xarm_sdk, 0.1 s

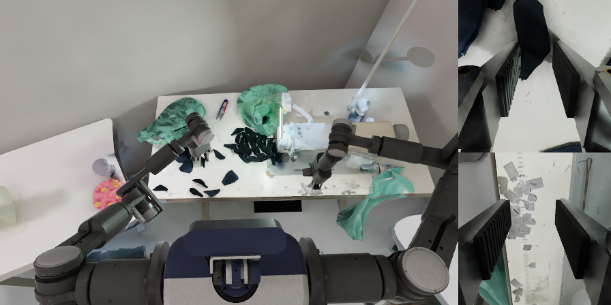R 379 -309 91, 10 -1 -99, 99 -1 10, 35. L 510 120 16, 0 -1 -100, 60 -80 1, 25. Camera -44 3 1221, 44 0 -90, -2 -100 -2
right.set_servo_cartesian([378.8, -309.4, 90.8, 174.1, 0.4, 89.1])
right.set_gripper_position(401)
left.set_servo_cartesian([509.8, 120.4, 16.4, 179.5, 0.2, 37.1])
left.set_gripper_position(288)

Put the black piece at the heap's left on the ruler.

right.set_servo_cartesian([379.0, -309.4, 90.9, 174.1, 0.4, 89.1])
right.set_gripper_position(415)
left.set_servo_cartesian([510.0, 122.8, 14.6, 179.8, 0.1, 37.2])
left.set_gripper_position(230)
